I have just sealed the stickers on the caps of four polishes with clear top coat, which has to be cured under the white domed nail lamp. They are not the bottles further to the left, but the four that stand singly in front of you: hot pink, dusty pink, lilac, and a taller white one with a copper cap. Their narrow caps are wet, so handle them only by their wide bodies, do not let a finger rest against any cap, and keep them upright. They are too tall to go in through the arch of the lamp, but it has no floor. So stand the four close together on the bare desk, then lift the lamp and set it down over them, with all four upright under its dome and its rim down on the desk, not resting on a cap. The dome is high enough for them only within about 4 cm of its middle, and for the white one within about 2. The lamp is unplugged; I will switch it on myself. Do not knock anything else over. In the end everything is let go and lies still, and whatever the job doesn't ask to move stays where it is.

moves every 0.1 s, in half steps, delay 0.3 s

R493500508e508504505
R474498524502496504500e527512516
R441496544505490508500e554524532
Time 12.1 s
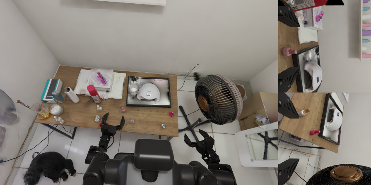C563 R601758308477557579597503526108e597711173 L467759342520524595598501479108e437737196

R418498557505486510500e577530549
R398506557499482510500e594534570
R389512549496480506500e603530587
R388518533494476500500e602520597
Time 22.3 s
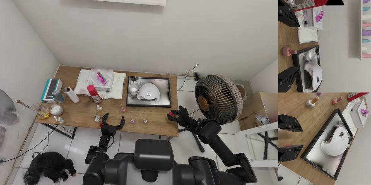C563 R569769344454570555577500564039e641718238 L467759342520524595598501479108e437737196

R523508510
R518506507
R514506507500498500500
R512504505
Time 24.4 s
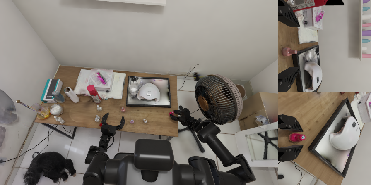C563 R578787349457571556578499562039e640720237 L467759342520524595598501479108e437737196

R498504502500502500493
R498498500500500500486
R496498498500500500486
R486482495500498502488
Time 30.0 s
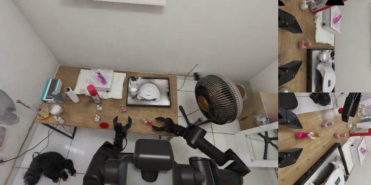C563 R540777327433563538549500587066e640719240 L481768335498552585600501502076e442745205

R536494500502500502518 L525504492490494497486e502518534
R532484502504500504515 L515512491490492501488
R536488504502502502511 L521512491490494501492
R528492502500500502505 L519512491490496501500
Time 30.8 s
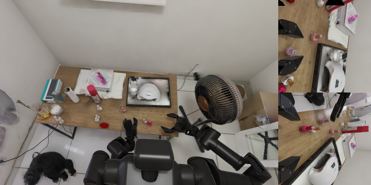C563 R554770329428556541550499587100e648702235 L493772331490568573599498515052e460752214

R512494503 L505506492496498502500e483506517
R512496503502500502500 L503506492494498502500e479508521
R512496503 L502506496496498504500
R510498503 L498506496
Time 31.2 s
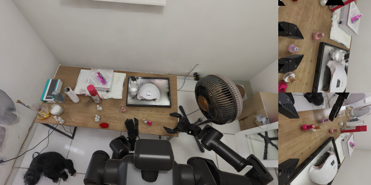C563 R557769329428556541550500587108e648701233 L494772330489570571598498517047e460753217

R504498502 L498506496e477504511
L494504496e475502510
L494504498
L494504496
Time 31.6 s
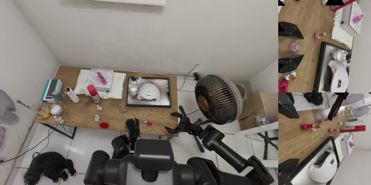C563 R558768330427555541549500587108e648701232 L496773330488571570598499519047e459754219

L494504496
L496504498
hold
hold
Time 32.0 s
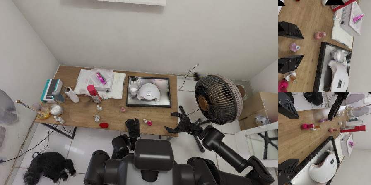C563 R558768330427555542549500587108e648701232 L495773330487571570598500518047e458754220

hold
hold
hold
L500516502
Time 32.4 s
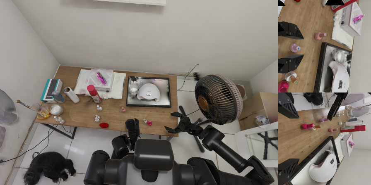C563 R558768330427555542550500587108e648701232 L495773330487571570598500518047e456754220

L500532502
L502550502
L504560502e449498511
L504562502e447498517
L502558506
L504544504
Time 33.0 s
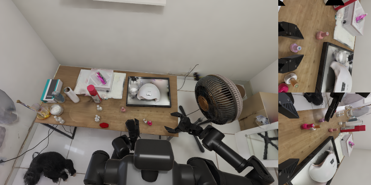C563 R558768330427555542550500587108e648701232 L495782331487571570598499519047e452754220

L502534502
L502518502500502500493e475500516
L502508500500502500493e473500518
L500500502500500500486
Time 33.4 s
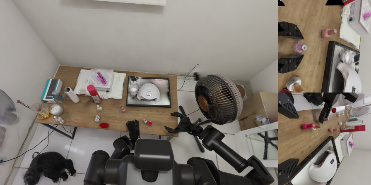C563 R558768330427555542550500587108e648701232 L495791332487571570598500519047e445754222

L502500500500500500486
L510484497500502500486
L522470493500506500488
L547476489500518498491e489502519
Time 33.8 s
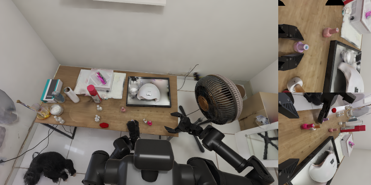C563 R558768330427555542550500587108e648701232 L496792332487571569598500518033e443754225

L561490484502526498493e478502525
L561498482502534500493
L559500482500538500490
L551498487500536500490
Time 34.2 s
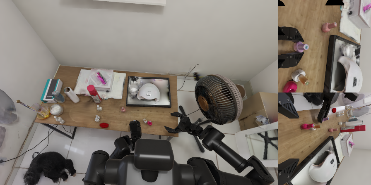C563 R558768330427555542550500587108e648701232 L502789330493571570600500510030e442754227

L549496487502534500490
L528496494502522500490
L524498494500518500490
L529498492500520500490
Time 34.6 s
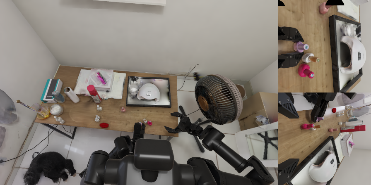C563 R558768330427555542550500587108e648701232 L515789326514571569598500481030e436754233

L527498492502520500490
L520498493502516500490
L516498495500512500490
L516498497500512500490
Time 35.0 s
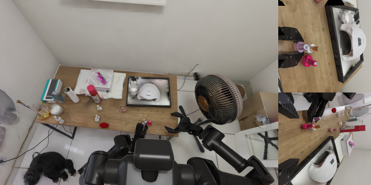C563 R558768330427555542550500587108e648701232 L520789324523571567595500468030e433753237

L514498497500512500490
L514498495500510500490
L514500495500510500490
L510500497500508500490
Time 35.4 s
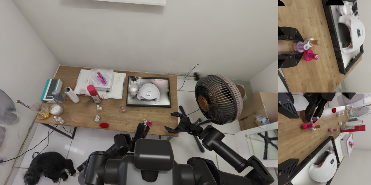C563 R558768330427555542550500587108e648701232 L523789324529571564592500460030e431753240

hold
hold
hold
hold
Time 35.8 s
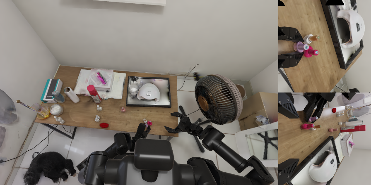C563 R558768330427555542550500587108e648701232 L525789323532571563590500456030e430753242

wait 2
L502506498
L504510496
L506512496
L506512494
L504508496500498500515
L502504498500498500515
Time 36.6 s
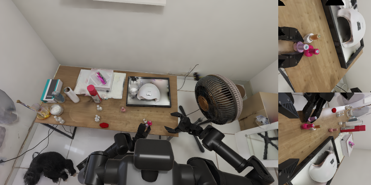C563 R558768330427555542550500587108e648701232 L526791323532571563589500455030e430753242

L502500500500500500513
L500500500500500500505
L491484485
L484468469
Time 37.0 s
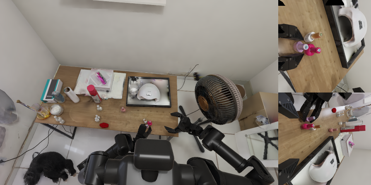C563 R558768330427555542550500587108e648701232 L526792322531571563589500455043e430753241

L466458474500494500500
L449454485500490500500
L437462508500484500500
L436472524502482500500
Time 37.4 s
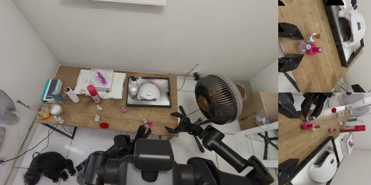C563 R558768330427555542550500587108e648701232 L523787318531571563590500456044e428751239

L434476532502482500505
L434476530500482500505
L434476536500480500505
L435480538502482500500
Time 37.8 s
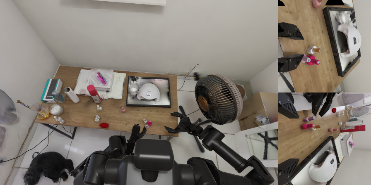C563 R558768330427555542550500587108e648701232 L511780321524571566594500467045e425749234

L437482542502484500500
L439486542500486502500
L439490550502486502500
L440492554502486502500
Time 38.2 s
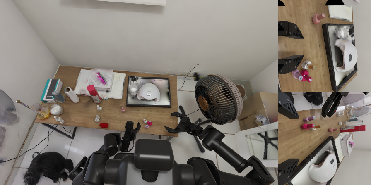C563 R558768330427555542550500587108e648701232 L499776328516571569598499478049e422748234

L442492554500488500500
L444492554502490500500
L464494536502494502500
L472496526500494502505
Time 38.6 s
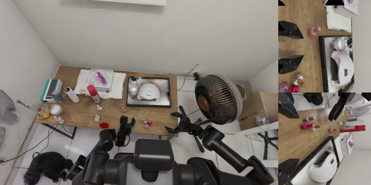C563 R558768330427555542550500587108e648701232 L488775337510571569599499487049e421747236

L470496528500494500505
L468496532502494500500
L474496524502494500500
L481496519
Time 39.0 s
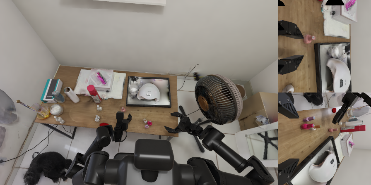C563 R558768330427555542550500587108e648701232 L481774344507571570600500491052e420747240

L483498515
L485498515500496500500
L485498513e508506507
L487496513
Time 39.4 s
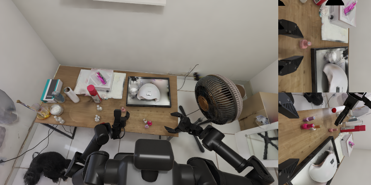C563 R558768330427555542550500587108e648701232 L477774347505571571600500493053e419747241

L487498513
L491498511500498500500
L494500506
L496498502
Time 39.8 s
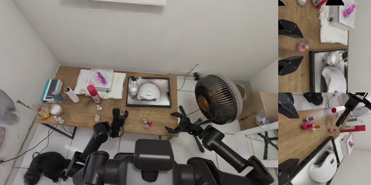C563 R558768330427555542550500587108e648701232 L475773350504571571600499495053e419747242

hold
hold
L499516508
L503532514
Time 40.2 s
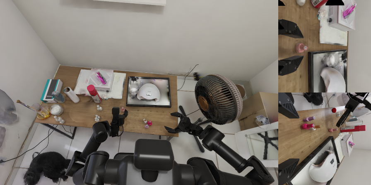C563 R558768330427555542550500587108e648701232 L474773351504571571600500495053e419747243

L509550519498502500500
L508558525500504500500
L506558524
L507558522498504500500
L507546518
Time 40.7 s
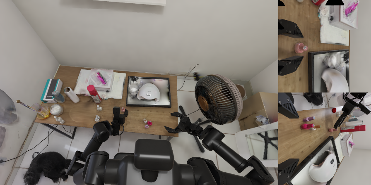C563 R558768330427555542550500587108e648701232 L475782355504570571600500494053e420747244

L501534514
L501518508500500500493
L502506502500500500493
L502498502500500498486
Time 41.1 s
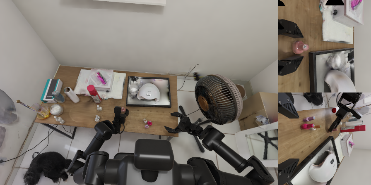C563 R558768330427555542550500587108e648701232 L476791359505571570600500492053e421748245

L502498502500500498486
L510482497500506500486
L519468491500512500488
L531474482502524500490
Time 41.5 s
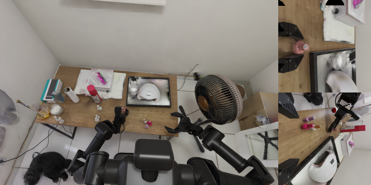C563 R558768330427555542550500587108e648701232 L476792359505571570600500492041e420747246

L544488473502532500493
L551500461500536502493
L553502461500536500490
L553500463502536500490
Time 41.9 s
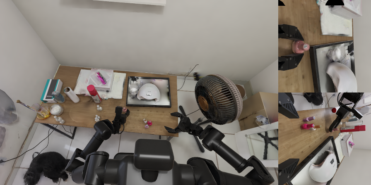C563 R558768330427555542550500587108e648701232 L482788355517571569597500477038e416745247

L553498463502536500490
L555498463500536500490
L554498465500536500490
L553498463500536500490
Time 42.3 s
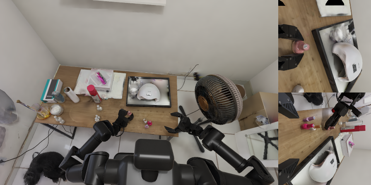C563 R558768330427555542550500587108e648701232 L493789347534571562588500452038e410740250

L550498465500534500490
L531498480502522500490
L525498484502518500490
L527500480500520500490
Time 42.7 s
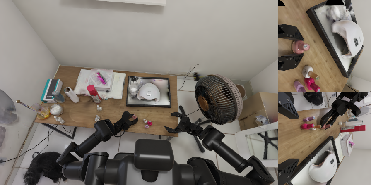C563 R558768330427555542550500587108e648701232 L503789340547571552575499433038e407737254

L527498482500518500490
L521498487500514500490
L517500489500512500490
L513502491500510502490
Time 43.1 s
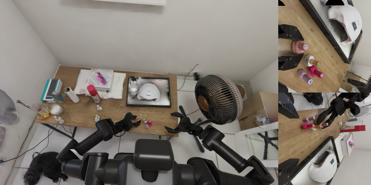C563 R558768330427555542550500587108e648701232 L510789336555571544563499422038e406735258

L511500491500508500490
L512498493500508500490
L512500493500508500490
L511500493502508500490
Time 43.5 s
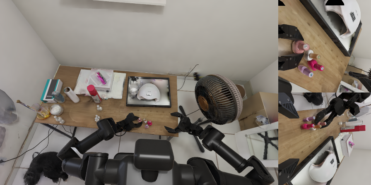C563 R558768330427555542550500587108e648701232 L513789333558571540557499418038e407735261

L508500495
hold
hold
hold
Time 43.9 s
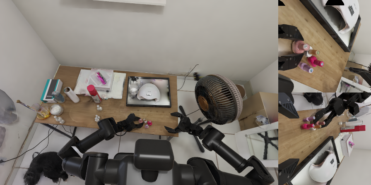C563 R558768330427555542550500587108e648701232 L515789332560571537553500415038e407734262

R502500506494506504500 L502504498
R501498514488512507500 L502508496
R501498522485516509500 L502512494
R500496526483518509500 L505514492
R500496526481520509500 L504510494498500500516
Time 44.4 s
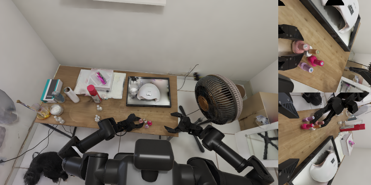C563 R558768331428555542553506585108e648702233 L515790332560571538553501415038e407734262

R500494528483520511500 L502504496498500500516
R498496526483518511500 L500500498500500500513
R500496526483518511500 L500500500500500500505
R500494528483518511500 L500478500
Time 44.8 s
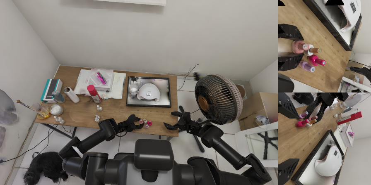C563 R558768335430555545564521574108e647705235 L515792331560571537553500415048e407735261

R500496528483520511500 L500454500
R498496526485518509500 L500430506
R499496520487514509500 L497424508500498498500
R499496518489512507500 L497428510
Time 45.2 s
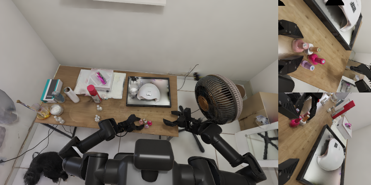C563 R558768340432556547571536561108e645710238 L516788330560571537553499415052e407734262

R501498520487514509500 L496438528494490494500
R500496524485518511500 L497442540487480487500
R500496526483520511500 L492462556485474483508e540536503
R498496526483518513500 L490482557483472483508
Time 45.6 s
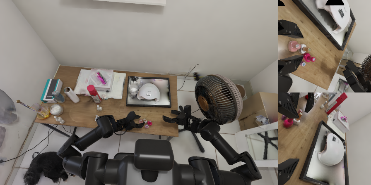C563 R558767343433556548574544551108e643714240 L515776331561571536554496416052e408734264

R498496526483518513500 L489498549477472482510
R500496526483520513500 L491498550477472482507
R498496528485520513500 L489500551477472482508e524514508
R500498530485520513500 L491498551479474481506e517508509
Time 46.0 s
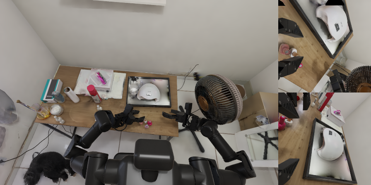C563 R558767348435556551575557534108e640719242 L515769341562568538566479428059e415740266

R498496532485522511500 L488498553479474483508
R500494536487522511500 L491496550477474482506
R495492540489522511500 L490496553479472483508
R499496544487524511500 L490496555479472481506
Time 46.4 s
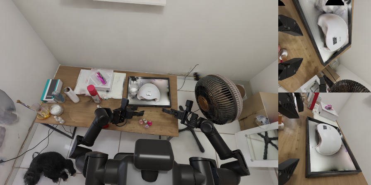C563 R558767354439558554573567512108e636724245 L513768351564566539575457449068e422744267

R495494546489524511500 L492496558479474481509
R497492550491526509500 L488496565479472483506
R495492552493526508500 L489494569483470485510
R494492554494526506500 L489494571485470485508
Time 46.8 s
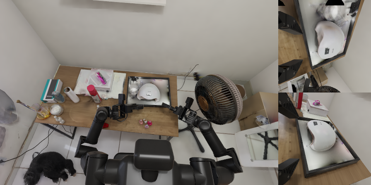C563 R558766362444558559568573493108e631730249 L512767362565563541575441471076e429747270

R494492556496526506500 L491492570487472487511
R494490558498524506500 L489494571489472489508
R494494556496524504500 L491492572491474489511
R496492554498524504500 L492494568493476491508
